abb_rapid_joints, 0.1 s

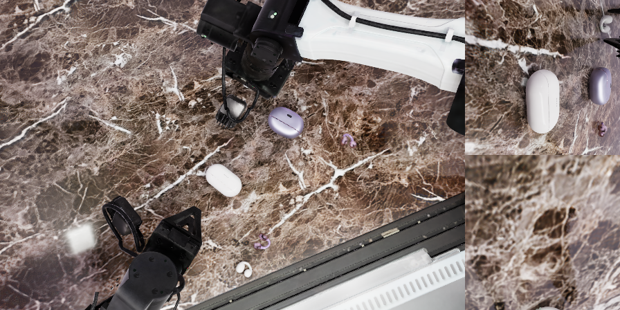R joints 49 143 123 -63 2 -84, 369 -43 22, 11 7 -99, 78 61 13, 43. L joints -60 66 20 7 -9 -90, 175 140 82, 51 -59 -63, 32 -55 77, 24. Camera 124 88 753, 17 -7 -98, -38 -93 0
T_ROB_R: MoveAbsJ [48.6,143.0,123.3,-62.9,1.5,-84.1], vmax, fine, tool0;
T_ROB_R: g_MoveTo 43.1;
T_ROB_L: MoveAbsJ [-60.5,65.8,19.6,7.0,-8.7,-90.1], vmax, fine, tool0;
T_ROB_L: g_MoveTo 23.7;

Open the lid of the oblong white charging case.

T_ROB_R: MoveAbsJ [48.6,143.0,123.2,-62.8,1.5,-84.1], vmax, fine, tool0;
T_ROB_R: g_MoveTo 42.8;
T_ROB_L: g_MoveTo 23.0;
